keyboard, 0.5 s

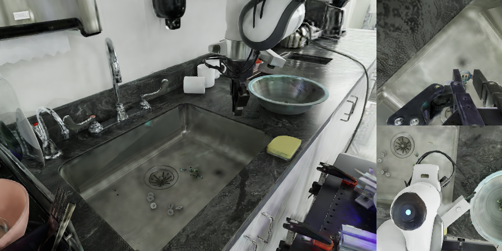R 138 348 659, 1 100 2, 9 2 -100, 20. Camera 572, -2 52 86, 100 3 0

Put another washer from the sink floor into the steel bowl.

> d46 r26 w44 e3 x20
